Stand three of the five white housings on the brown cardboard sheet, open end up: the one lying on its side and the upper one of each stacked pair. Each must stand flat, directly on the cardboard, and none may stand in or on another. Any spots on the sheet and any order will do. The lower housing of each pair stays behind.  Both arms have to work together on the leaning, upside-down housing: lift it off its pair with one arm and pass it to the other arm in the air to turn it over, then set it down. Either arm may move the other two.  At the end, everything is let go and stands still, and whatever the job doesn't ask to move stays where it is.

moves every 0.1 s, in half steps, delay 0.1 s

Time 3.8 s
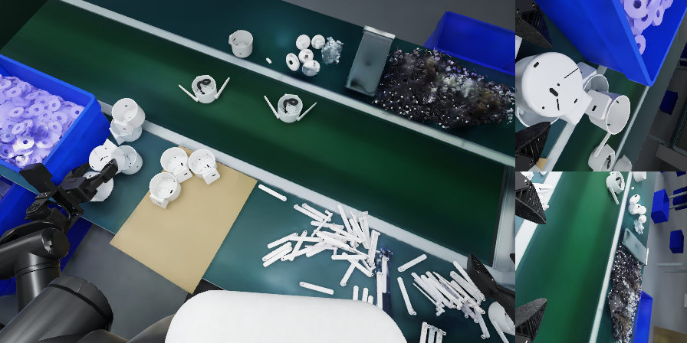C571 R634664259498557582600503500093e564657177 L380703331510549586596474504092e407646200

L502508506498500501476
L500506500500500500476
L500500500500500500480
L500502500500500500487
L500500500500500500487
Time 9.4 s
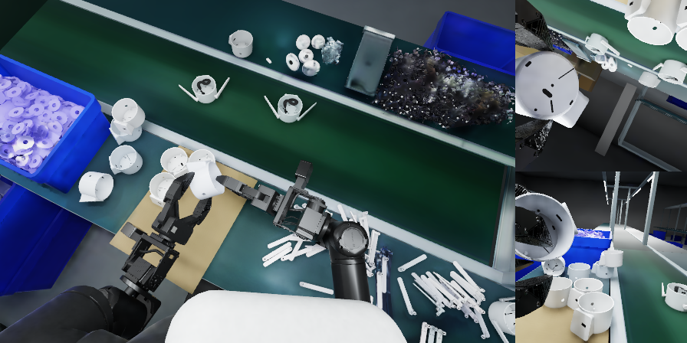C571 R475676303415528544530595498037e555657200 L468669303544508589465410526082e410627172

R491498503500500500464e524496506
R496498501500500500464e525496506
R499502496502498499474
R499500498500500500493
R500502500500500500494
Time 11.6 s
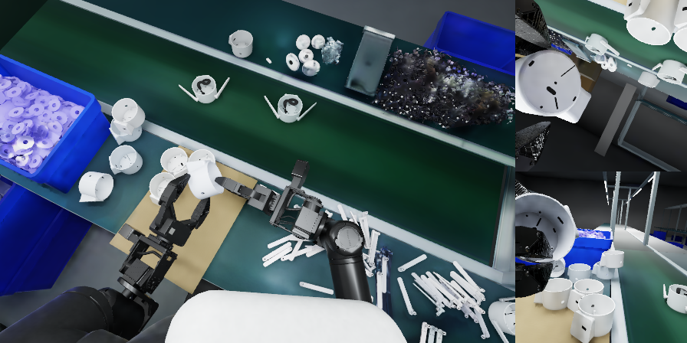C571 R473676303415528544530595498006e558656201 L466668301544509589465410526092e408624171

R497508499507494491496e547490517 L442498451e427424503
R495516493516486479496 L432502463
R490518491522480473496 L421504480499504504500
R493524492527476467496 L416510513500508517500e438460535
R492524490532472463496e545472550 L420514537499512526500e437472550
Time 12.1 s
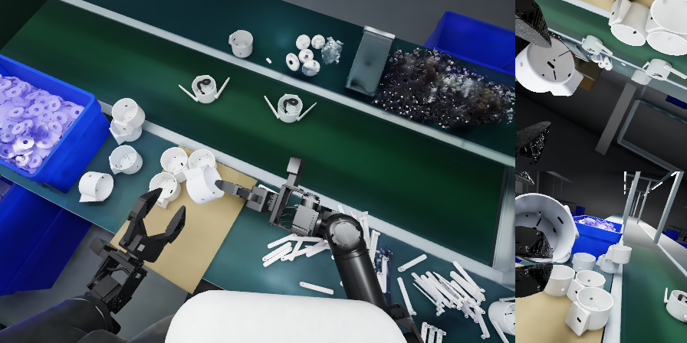C571 R472681302415536540544589514006e566654206 L449668293545509589467409526092e394610173

R492526490533472461496e543470550 L435512557501518538491
R492528490532472459496 L447514566501522544491
R490528489533472461496 L454510574502524548487
R490526491533472463496 L455510577503524550490
R492528488533472461496 L458508579505526549488
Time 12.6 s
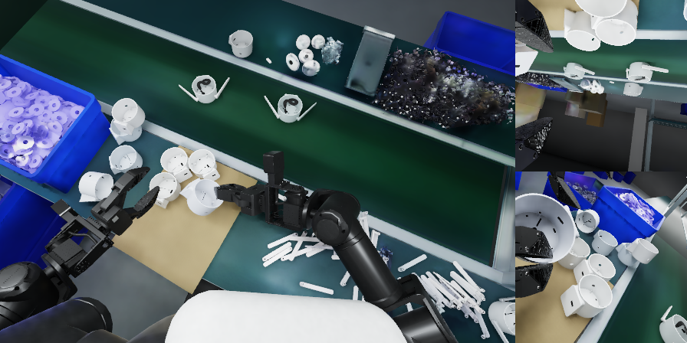C571 R471688300423554533563559550005e573648217 L434672308554529579507405530081e380605189

R492528488533472461496 L458510579505526549492
R492536490531470461496 L458510579503526550489
R492546490531470461496 L460510578502524548492
R493554492528474467496 L458510579502524548489
R493562492525478470496 L459512576501526551492
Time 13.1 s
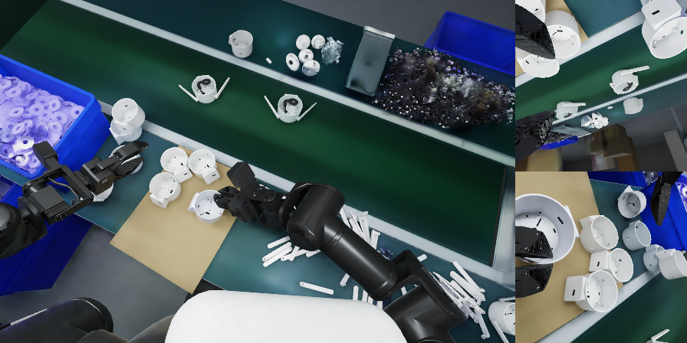C571 R470699298436570534561518577005e574642226 L423676327552552568553418522066e370600212

R499562496517486477496 L457512577501526551489
R497556497510490486496 L457512577500524549492
R500542500504496494496 L457514575500524549489
R501530497 L459512574502526548492
R500518500 L457512575500524549489
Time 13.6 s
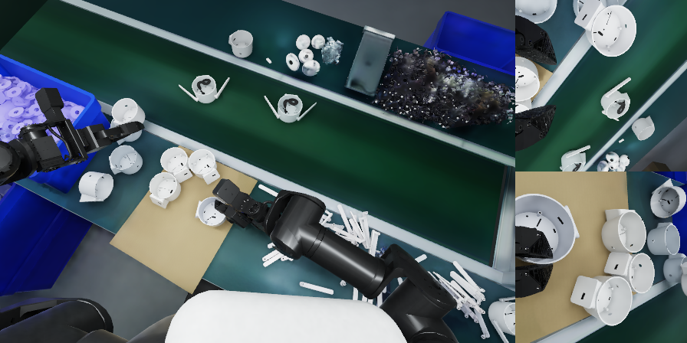C571 R470712297443574536555501584005e572641228 L412680346538573557587451504052e369593237

R500512500 L457514575500524549492
R498504501 L465512568500522542489
L469512556500518536492
L477508538501512525495
L485506524500508517500
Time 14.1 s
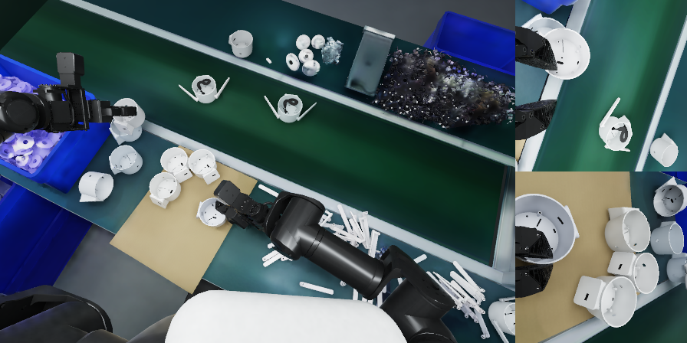C571 R470714297443574536555501584005e572642228 L403683362519583552598487486038e374588257

R498500501500498500522 L491506510499504509500
R498500501500500500522 L496504501
R501500502501500497517 L495504498
R502500499499500498507 L497504497
L497504497
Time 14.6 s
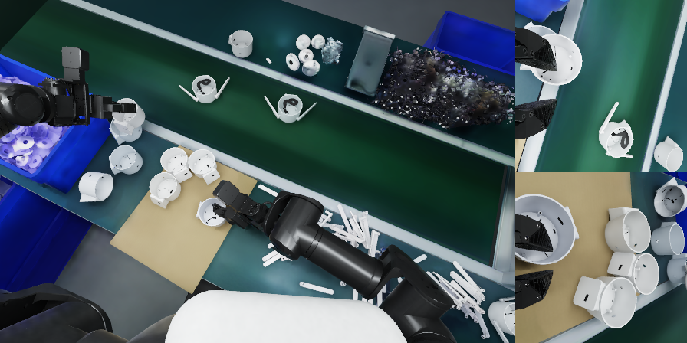C571 R470714297443574536554501584025e571642228 L402683365515584552598492484037e376588261

L497502497
hold
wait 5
R506484498 L503516508
R513468493 L505532513498500501500
R528452488503502501500 L507550514
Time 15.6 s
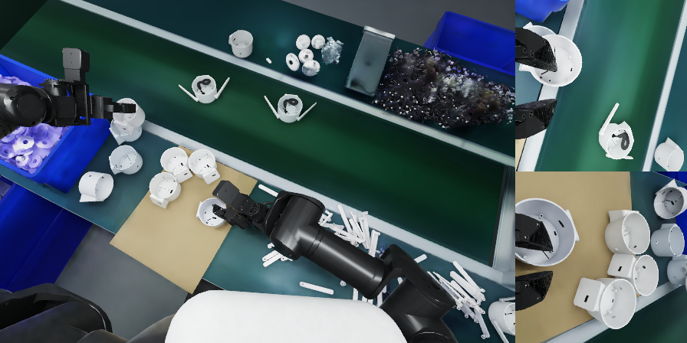C571 R470712296443575535554501584026e573641228 L402686366515584552598492484037e377588262

R539446480503504503500 L506556517496500499500
R556446467504506505500 L504552511
R567448457504508505500 L501544510
R581454448506510504500 L503532508
R584456444506510506500 L503522503
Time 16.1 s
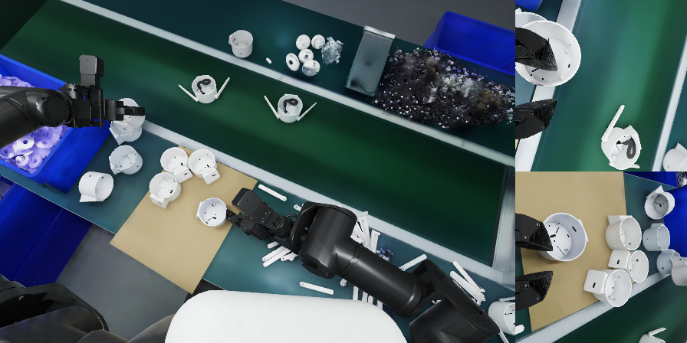C571 R484698289443572541558500581026e587639218 L403697369516585550598491484037e383589271

R577466449505510507500e568488404 L501510502
R567470457505510507500e553486411 L503504501
R545478465502506506500
R532488476501504502500
R513494489 L500500500500500500463
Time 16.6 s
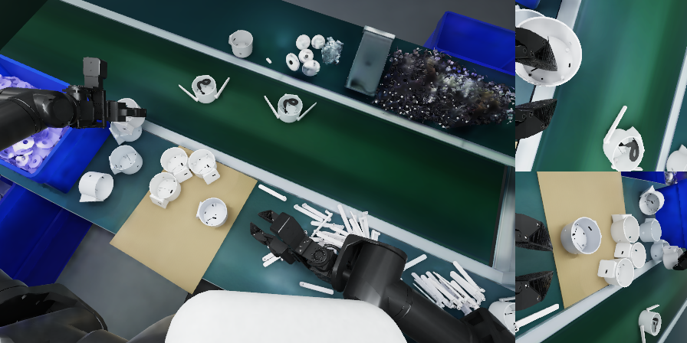C571 R500690279443567548564500577026e602635200 L403699370516585550598491484037e384589272

R505500496 L500500500500500500463
L500500500500500500474
L500500500500500500493
hold
hold
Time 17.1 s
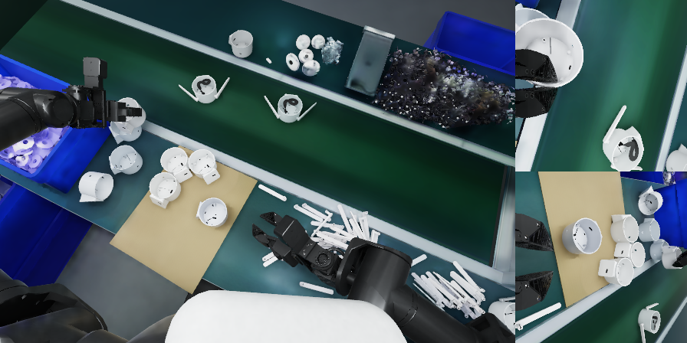C571 R501690278443567548565500576026e604634198 L403699370516585550598491484004e384589272

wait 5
L507490495
L513480493
L529468487
L541460485
L557460469
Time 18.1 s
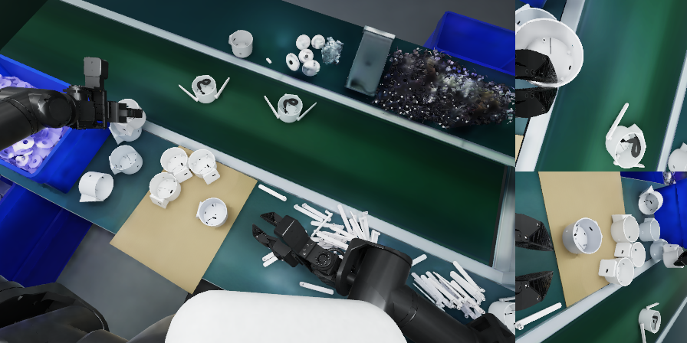C571 R501690278443567548565500576026e604634198 L406696367514586549598493484003e381588269

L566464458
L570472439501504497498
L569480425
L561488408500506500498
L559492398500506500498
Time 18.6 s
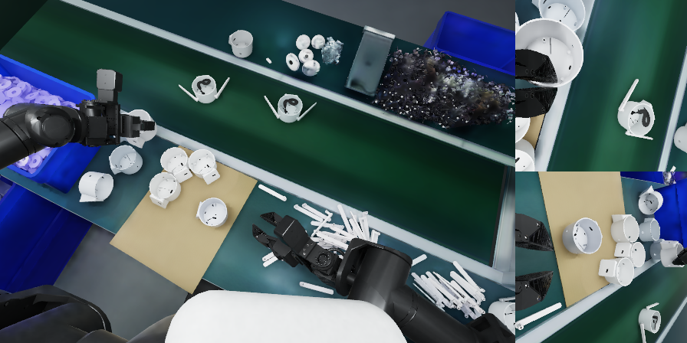C571 R501690278443567548565500576026e604634198 L420690351514586549598494483003e375589258

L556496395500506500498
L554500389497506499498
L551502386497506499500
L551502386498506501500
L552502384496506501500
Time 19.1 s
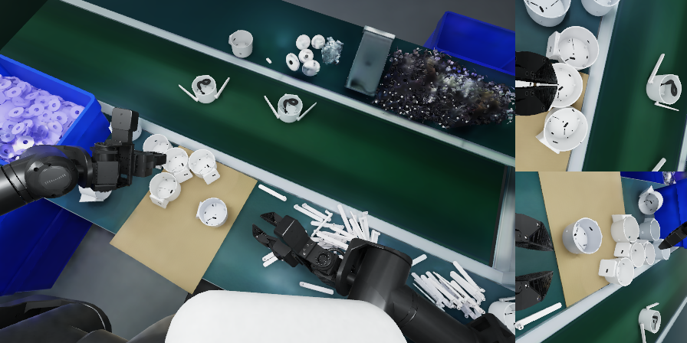C571 R501690278443567548565500576026e604634198 L432690324515587548597495478000e369591244

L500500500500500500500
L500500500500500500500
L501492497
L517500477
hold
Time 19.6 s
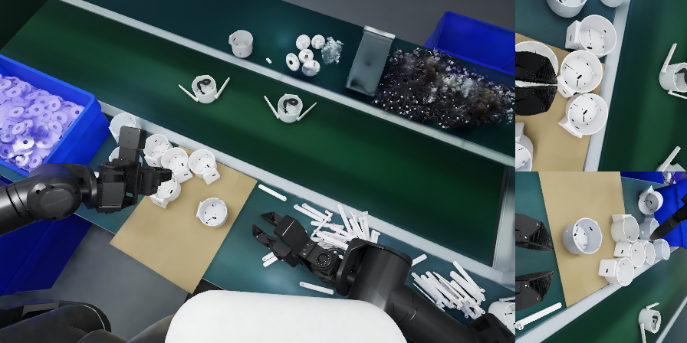C571 R501690278443567548565500576026e604634198 L436691315515587546597496477000e369592240

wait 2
L481504524500504500514
L460510544499510498508
L434516572502512499513
L423518587502514499509
L415522594499516498517
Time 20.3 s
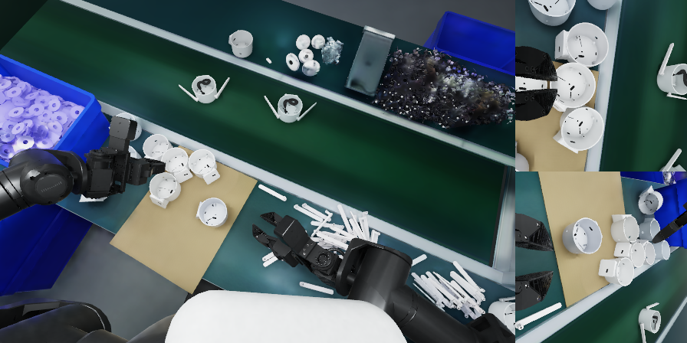C571 R501690278443567548565500576026e604634198 L427694324520588544595494468011e369591242

L412522597499518498513
L416520587500514500519
L429518574500512500513
L450516550498510501509
L465512532499506503500
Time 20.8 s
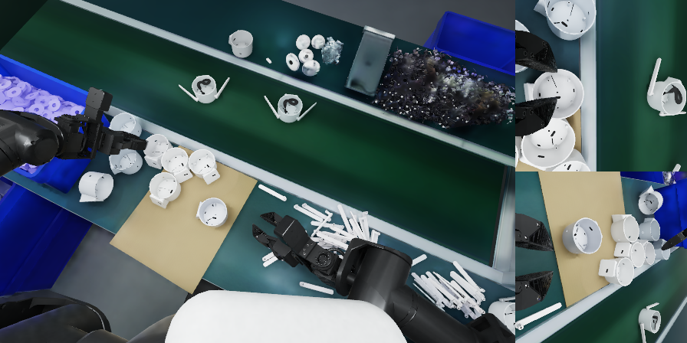C571 R501690278443567548565500576026e604634198 L409699344529587540589492455034e373590254

L486506515
L495504504
hold
hold
hold
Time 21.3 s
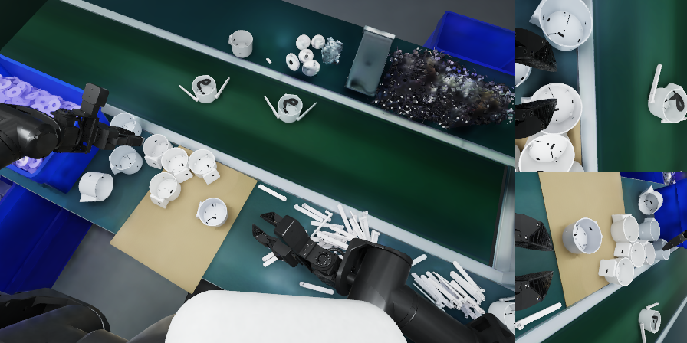C571 R501690278443567548565500576026e604634198 L405700347528588539588492453036e375590258

hold
L504518505
L508534510499502498500
L509552507
L507560508
L508556504
L505548502
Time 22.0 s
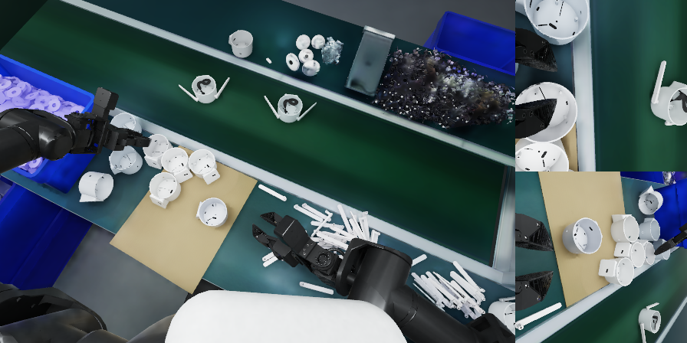C571 R501690278443567548565500576026e604634198 L408710351530587539588491452036e379591266

L503532501
L502522499
L500510500499500498464
L500502500499502498464
L497500499500500500475
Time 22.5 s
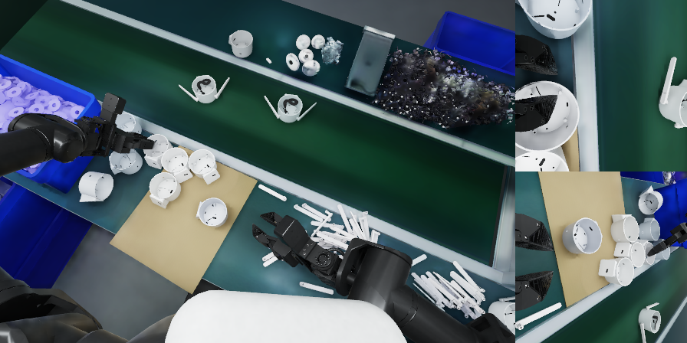C571 R501690278443567548565500576026e604634198 L409716351531587538587491452016e383593271

L500500500500500500493
hold
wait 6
L501486502
L497472503
L496448508
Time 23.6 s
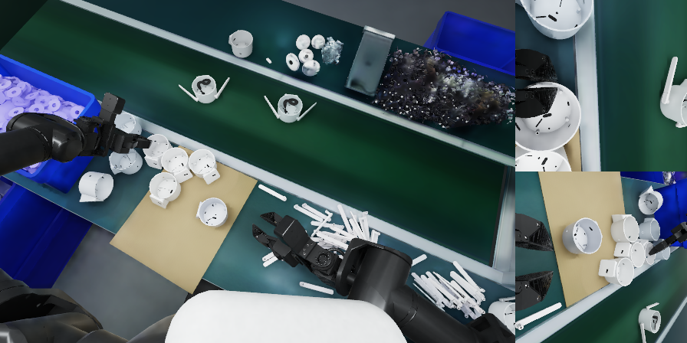C571 R501690278443567548565500576026e604634198 L408715350530587538587491452004e382593270

L496432508
L506422500
L512422487
L527434463
L537444442504500499497
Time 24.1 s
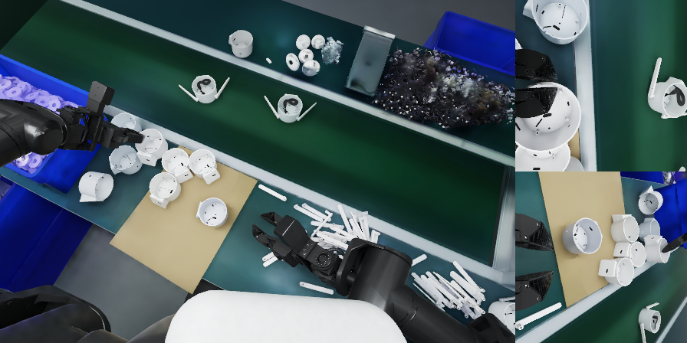C571 R501690278443567548565500576026e604634198 L409700347530588537587491452004e375590259

L549464417502504499497
L553476405503504501497
L552488395501504504497
L554492389501506502497
L552498384501506502497
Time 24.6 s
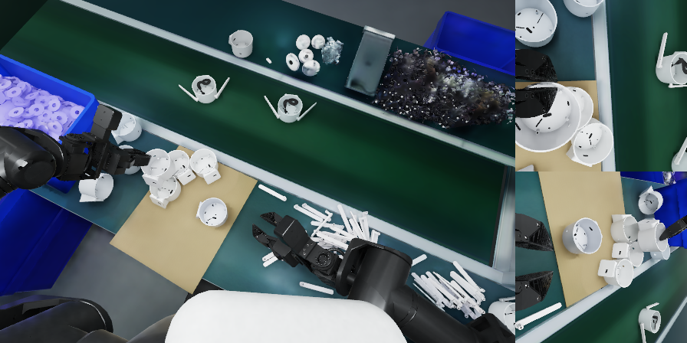C571 R501690278443567548565500576026e604634198 L421693324528588538586494450004e369592238

L550500384501504504497
L551500382499506504497
L553500379499506503497
L548506385499504503497
L550512389499504503497
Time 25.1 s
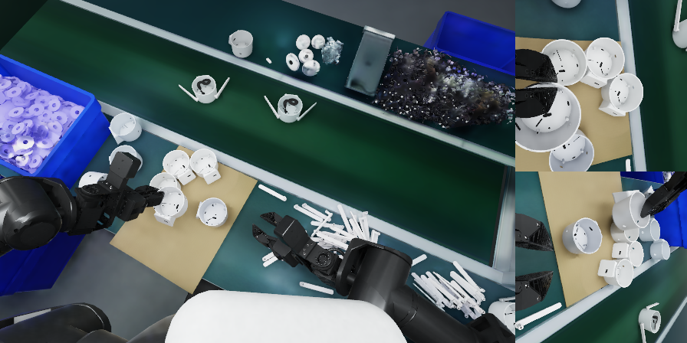C571 R501690278443567548565500576026e604634198 L433693296527589538584498446004e367593221

L542528404e506510457
L538544416498502501497e507516472
L527558439
L522564456
L508562474
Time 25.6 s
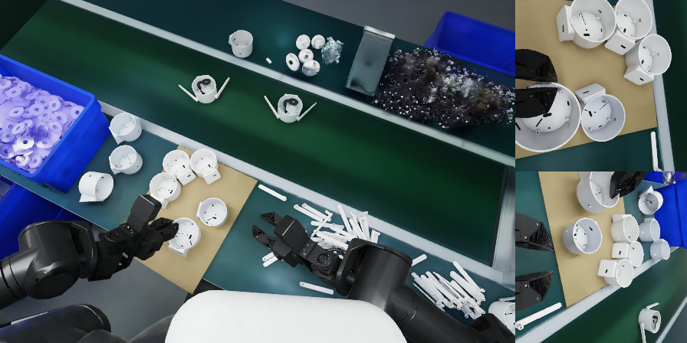C571 R501690278443567548565500576026e604634198 L442703277526589538583500444004e368596214

L504556482
L502540493
L501528497
L499516503
L499510503
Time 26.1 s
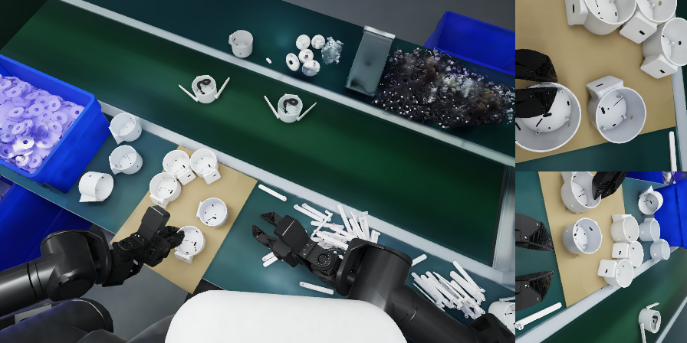C571 R501690278443567548565500576026e604634198 L443713273526589537583499444004e369601218

L499504503500502500523
L499500504500502500523
L498500505503500501518e503506490
L496502501501500502508e502506489
hold
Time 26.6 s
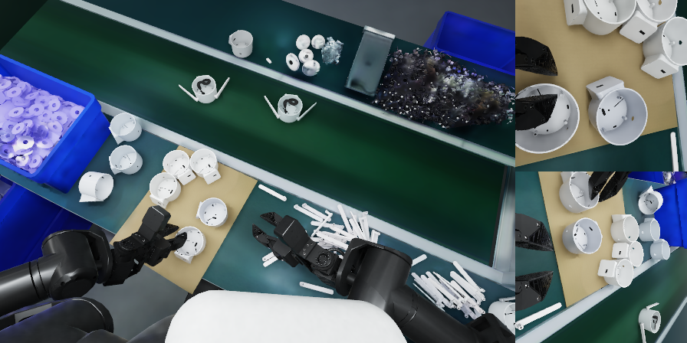C571 R501690278443567548565500576026e604634198 L443714273526589537582499443024e369602218

hold
hold
hold
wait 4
L499480496
L495462493
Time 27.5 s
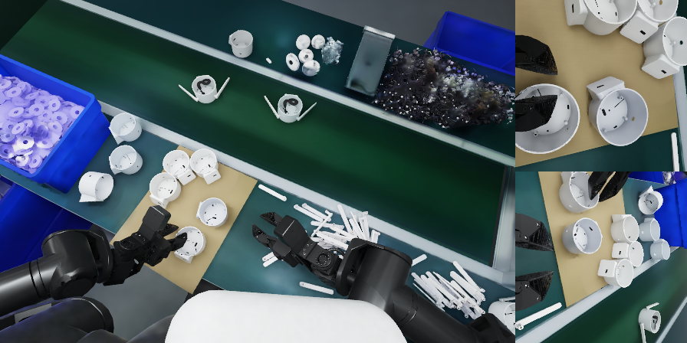C571 R501690278443567548565500576026e604634198 L443714274526589537582499443026e369602217

L483454495502502506500
L472454499502502512500
L457464517504506524500
L446476532508512533500
L439490549511516543500
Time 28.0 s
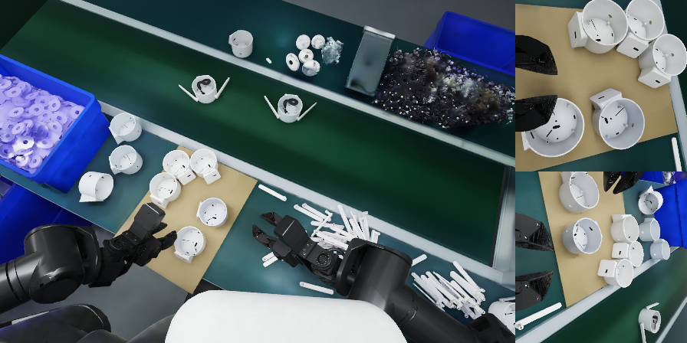C571 R501690278443567548565500576026e604634198 L435704275516591538580511441026e368596217

L434500558511518549500
L432504560510518552500
L430506559510518552500
L430508559510520552506e530478644
L425510557508520552506e571436698
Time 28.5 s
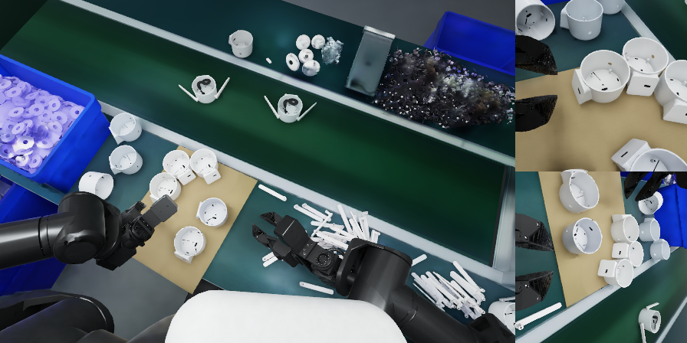C571 R501690278443567548565500576026e604634198 L418704289481586547556549434027e371596244

L421508558508520552506
L418508557508522557500
L422510549507520555500
L428510553511520554500
L436510548509516548500
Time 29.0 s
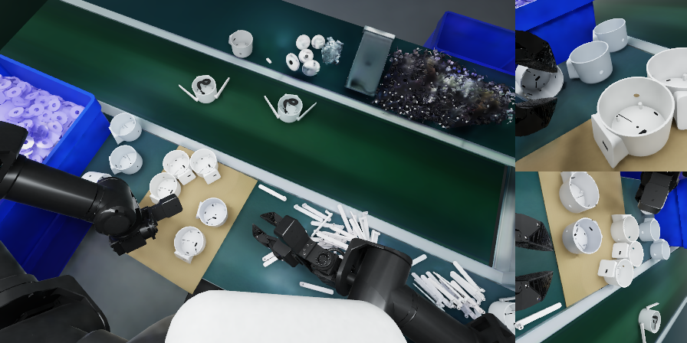C571 R501690278443567548565500576026e604634198 L398704304453565560516573433033e392590280

L446510538506514540500
L462506531506510528500
L473504518502506518500
L486502509501504510500
L496502501e515502507
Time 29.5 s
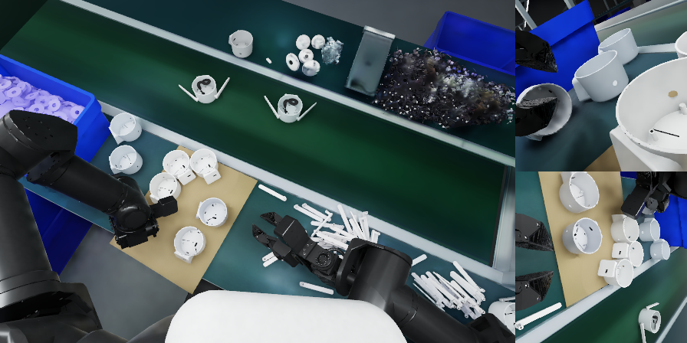C571 R501690278443567548565500576026e604634198 L387706313444548567490577437033e404598288

L499502496e511500507
hold
hold
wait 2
L483504510495502498500
L466510518489506493500
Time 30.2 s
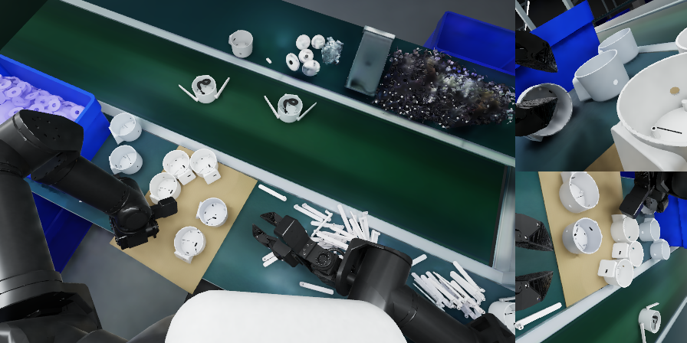C571 R501690278443567548565500576026e604634198 L387706313444548568489576436033e405598289

L451512524490506495500
L445514524490504497500
L449512524493502498500
L457510522
L471508515
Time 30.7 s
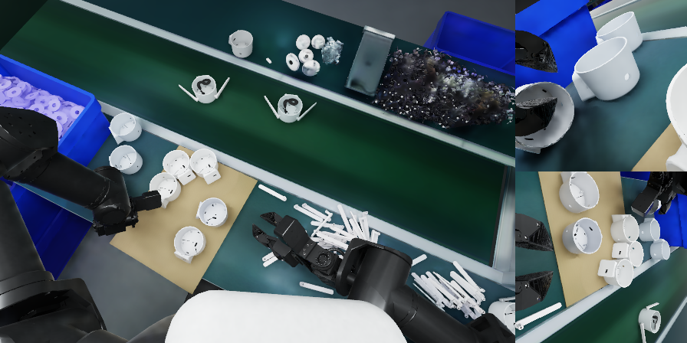C571 R501690278443567548565500576026e604634198 L376710319449556566489571431033e400593287

L479506507
L489504498500500500467
L494502496500500500467
L496502495498500501477
L499502496498500501493
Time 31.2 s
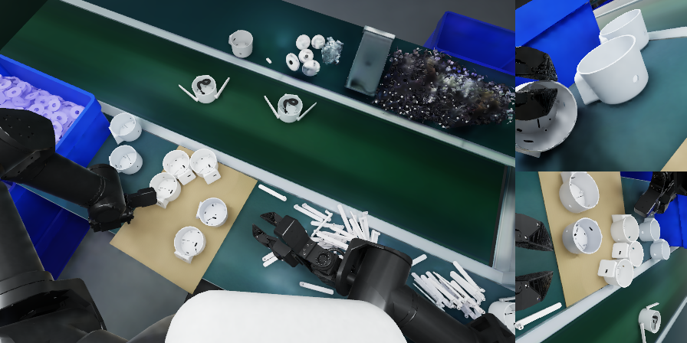C571 R501690278443567548565500576026e604634198 L373711321449555566489572431007e399593286

L499502496498500501494
L497502497498500501494
L497502497500500500494
L499502496
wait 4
L504488494
L512476492
L527460492501496491495
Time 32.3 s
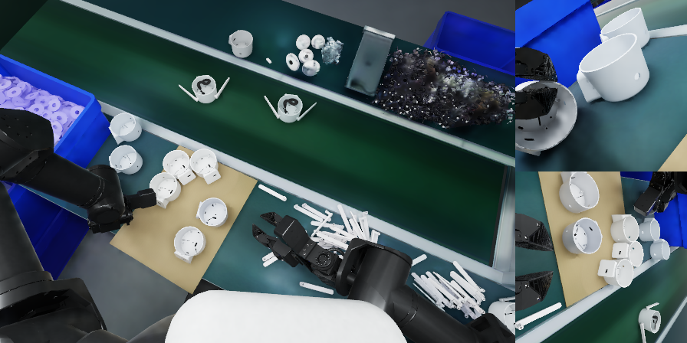C571 R501690278443567548565500576026e604634198 L373710319449556565489571431007e398591285

L540452494505494483494
L544454486507488472495
L545458482508484463494
L541468477510478456494e426454418
L537476472512476451495e446450432
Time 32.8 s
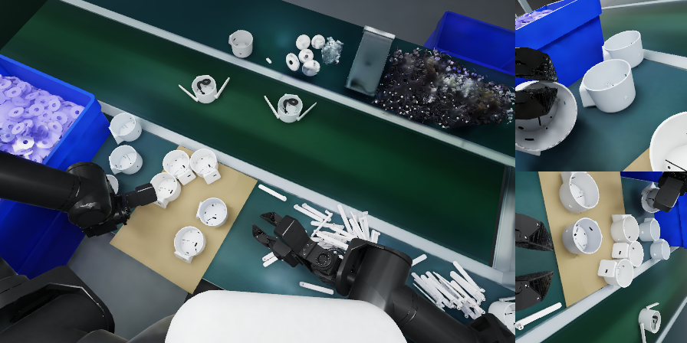C571 R501690278443567548565500576026e604634198 L382700314456565562512573433007e388579277

L531484468512474449495
L518486468509476454495
L514486467509478454495
L513488464509476454495
L510488462507476455495
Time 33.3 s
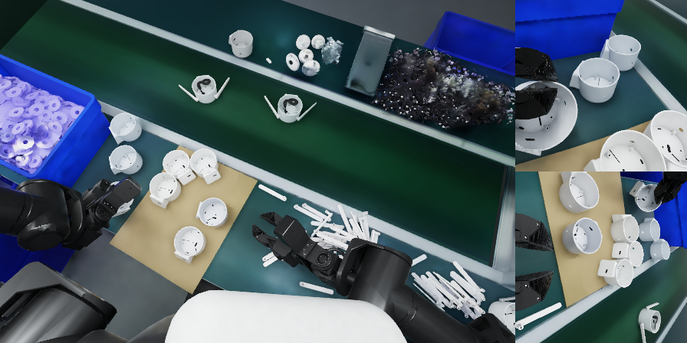C571 R501690278443567548565500576026e604634198 L391698306476576561559561447006e382567267

L514490463509476454495
L513490464509476454495
L513494464507476455495
L511496464508476457495
L514500463509476454495
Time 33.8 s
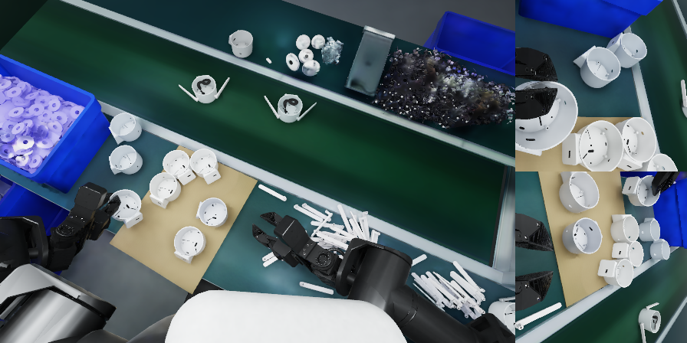C571 R501690278443567548565500576026e604634198 L396696297497577564589531467006e378567262

L518516462507478459495
L520528461506480464495
L524542466506486470495
L518556468503490480495
L514554480502492487495
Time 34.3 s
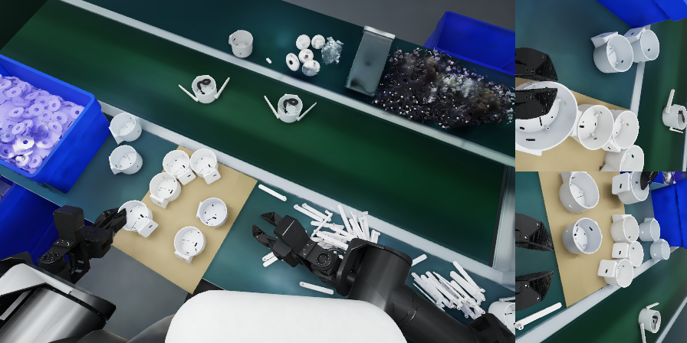C571 R501690278443567548565500576026e604634198 L402702287511572569599501484006e373582254

L511548490501494491495
L504534499
L502522506
L499512509
L501506508
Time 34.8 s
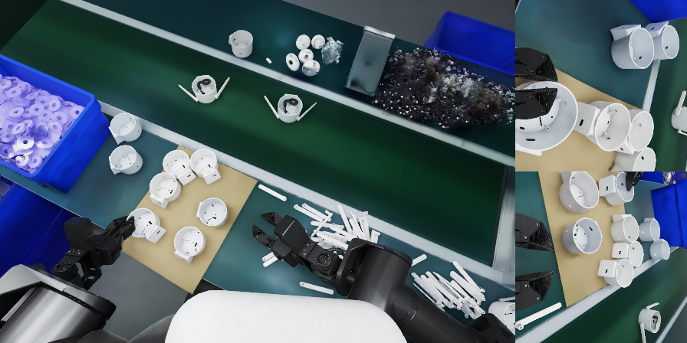C571 R501690278443567548565500576026e604634198 L404712284513571569599495487006e371593249

L501502508
L501498508
L501498510
L501498510
L501496508
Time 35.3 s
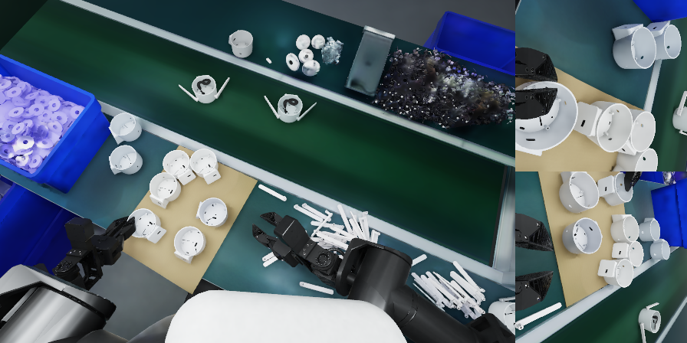C571 R501690278443567548565500576026e604634198 L404713284513571569599495487006e371594248

L499498504
L499498504
hold
hold
hold
hold
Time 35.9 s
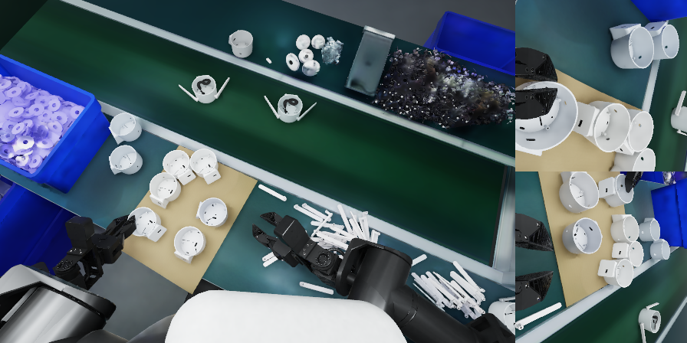C571 R501690278443567548565500576026e604634198 L404713285513571570599495487006e371594249

L500500500500500500521
L500500500500500500521
L500500500500500500517
L500500500500500500507
hold
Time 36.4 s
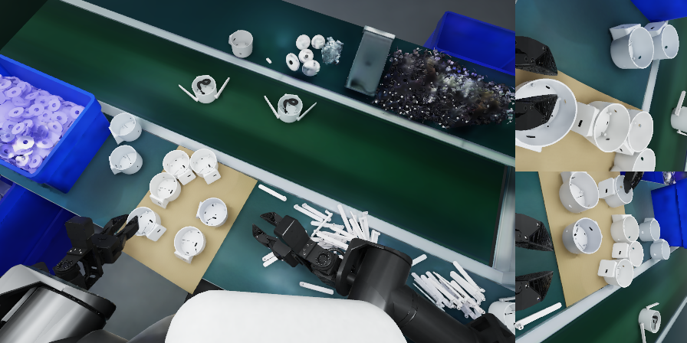C571 R501690278443567548565500576026e604634198 L404713285513571570599495487025e371594249

hold
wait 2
L499482492
L497464484
L488446472
L480434467
